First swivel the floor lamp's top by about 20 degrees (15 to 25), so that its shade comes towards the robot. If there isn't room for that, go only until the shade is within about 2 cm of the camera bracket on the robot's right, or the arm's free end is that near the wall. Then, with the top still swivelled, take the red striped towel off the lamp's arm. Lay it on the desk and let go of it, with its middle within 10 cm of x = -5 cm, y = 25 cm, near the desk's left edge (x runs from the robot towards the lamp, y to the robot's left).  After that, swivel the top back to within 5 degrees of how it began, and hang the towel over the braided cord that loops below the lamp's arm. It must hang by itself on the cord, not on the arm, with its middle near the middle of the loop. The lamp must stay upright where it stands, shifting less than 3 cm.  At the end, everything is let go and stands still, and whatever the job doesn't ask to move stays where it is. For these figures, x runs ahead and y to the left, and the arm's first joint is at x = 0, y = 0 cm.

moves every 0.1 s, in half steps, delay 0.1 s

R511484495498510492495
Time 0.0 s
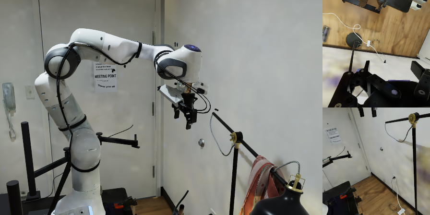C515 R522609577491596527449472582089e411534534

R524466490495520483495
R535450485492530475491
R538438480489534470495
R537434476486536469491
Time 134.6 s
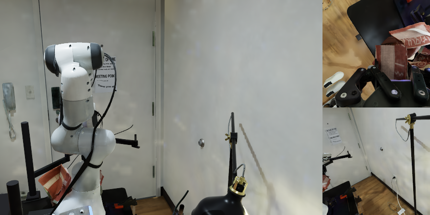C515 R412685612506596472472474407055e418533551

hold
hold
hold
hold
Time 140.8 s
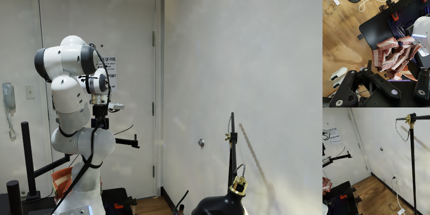C515 R424644620502596471472472408080e417534528

R541488492502498493500
R541488492502498493500
R536490493501498491500
R532492494501498491500
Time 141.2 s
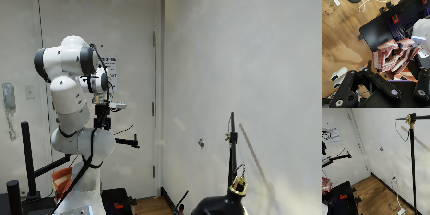C515 R427643620502596471472472408080e417534527

R527492494501498491500
R525494494502498493500
R524494495502498493500
R524494495502498493500
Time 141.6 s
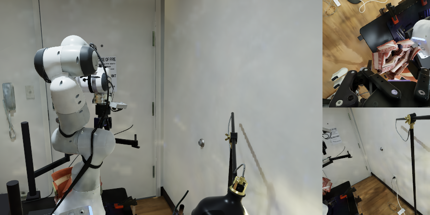C515 R428643620502596471472473408080e417534527

R519494494502498493500
R513498494
R505500496
R501504496
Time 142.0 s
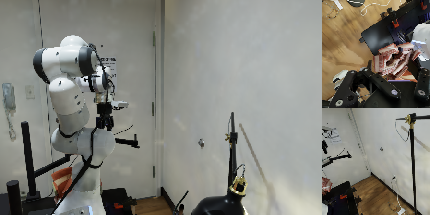C515 R431641620505596472472474407080e417534525

R499506496
R499506496
R499504498
hold
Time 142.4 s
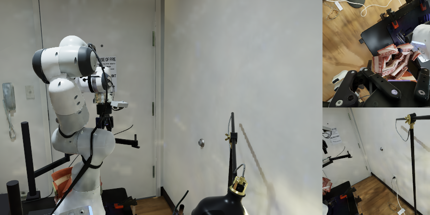C515 R431642619506596471472474407080e416534525

hold
R499500504
R499500504
R499500504
R499502504
R525488499
R553474494
R576462489
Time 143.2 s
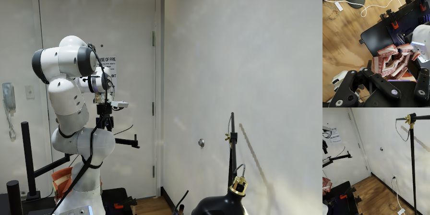C515 R432641619506596472472474407080e416535524

R565464488
R566458484
R568454481
R576448481
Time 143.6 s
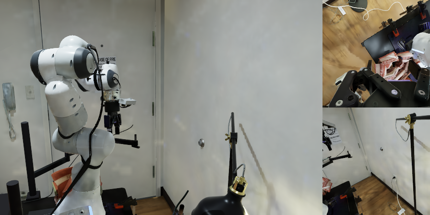C515 R443637617507596474472476407080e415535522

R560456486
R564456485
R569454485
R578450482
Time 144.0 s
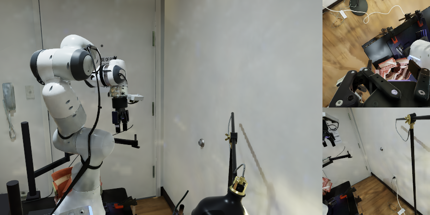C515 R453632615507596474472477407080e415536520

R563458487495500504500
R566458484495502504500
R570458483495500504500
R580456480495500504500
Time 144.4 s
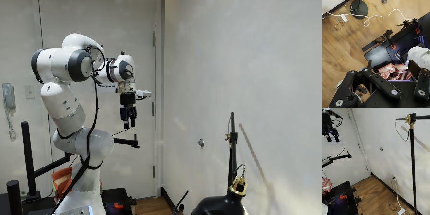C515 R463626613507596474472477407080e415536520

R564464485495500506500
R567466480495502506500
R572466476495502504500
R584464472493500504500
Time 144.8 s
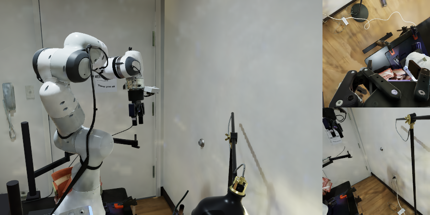C515 R473621610507596475472478407080e415536520

R567470480493500504500
R568472477495508506500
R573474473495514504500
R579476470497518503500
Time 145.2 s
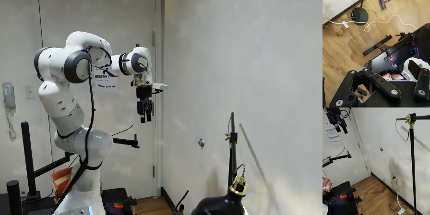C515 R483617605507597475471478407080e416536520

R584476462499526502500
R586478459499534502500
R576480462499534502500
R576484460501538502495
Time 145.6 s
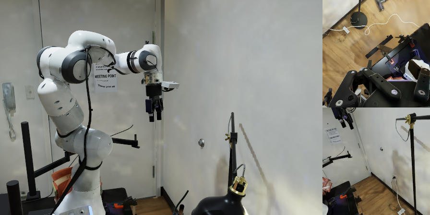C515 R495613599505597477460481410080e416535521

R577486458500540500495
R572488461500540500500
R575490458500542500500
R578492455502542499500
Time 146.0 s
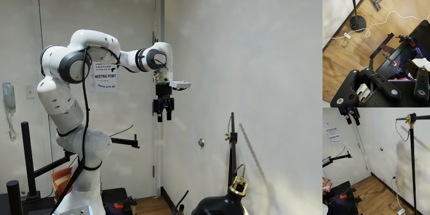C515 R505611592502598479446484418075e417535523

R577494458500540500500
R581496457502542499500
R585496455501544498500
R582498460503542497500
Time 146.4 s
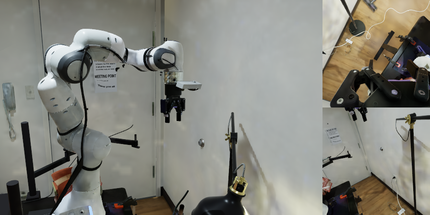C515 R514609584500598481432486428075e418534524

R584498460503542497494
R588498459504544499494
R583498462504542499495
R585498464506542498500
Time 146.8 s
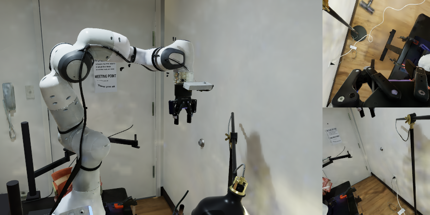C515 R525608575499599484420489441068e420534527

R585498464508544500500
R581500469508542500500
R584500466508544500500
R588500465508544500500
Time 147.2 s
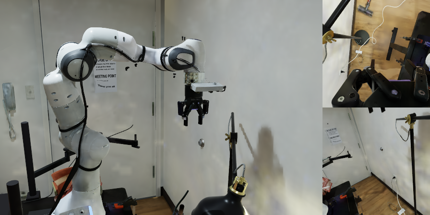C515 R535607566498599487410493456068e424533530

R584500468506542500500
R588500467506544500494
R591498464506546500494
R588500467506542498500
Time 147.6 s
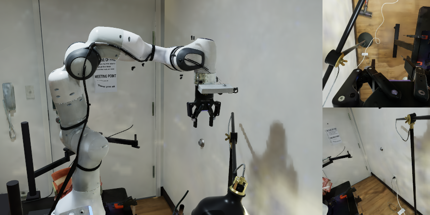C515 R544606558498600491404495473064e429533533

R591500464506544498500
R595498463506544498500
R590498466506542498500
R595502463506546498500
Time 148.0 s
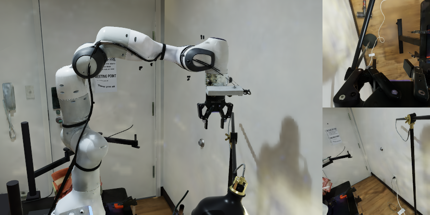C515 R554605550498600496400498491062e436533538

R597506462506550498500
R582508473504542499500
R573526480502532499496
R564538489500524500500
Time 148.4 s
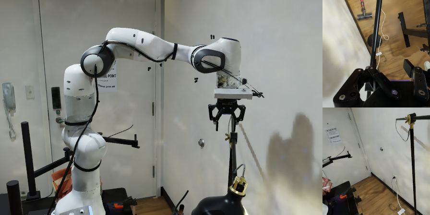C515 R564605543499600500400499509062e443535542

R556542493500518500500
R544544499500514500500
R535540504500510500500
R526536511500508500500
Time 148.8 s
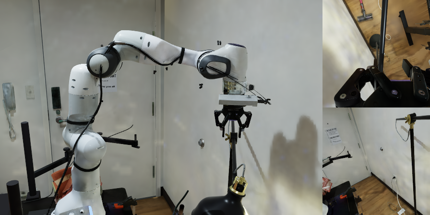C515 R569610540499600500401499516058e448536545

R521532513500506500500
R517532514502506499500
R514532512502506499500
R512534513502506499500
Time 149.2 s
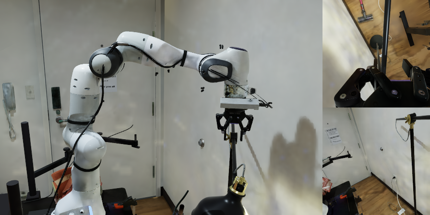C515 R570613540499600499401499516058e450537546

R512534513502506499500
R512530513502506499500
R512524513502506499500
R512518513502506499500
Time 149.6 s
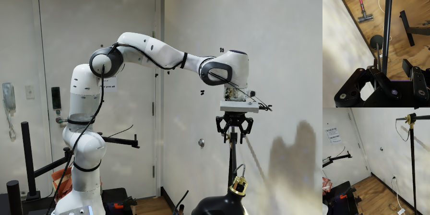C515 R570616540499600499401499516058e450537546

R512514513502506499500
R512514513502506499500
R510512512
R507508508
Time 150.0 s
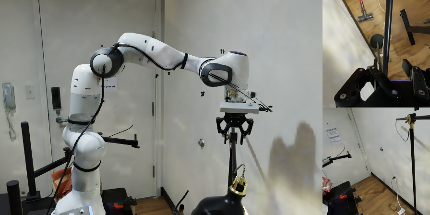C515 R571617541499600500402499517058e451537547

R504504505
R503498503
R501494502
R501494502
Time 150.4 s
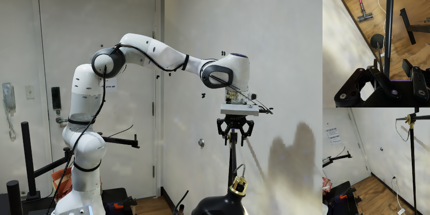C515 R572618541499600500402499519058e452538548

R500494500
R500496500
R500496500
hold
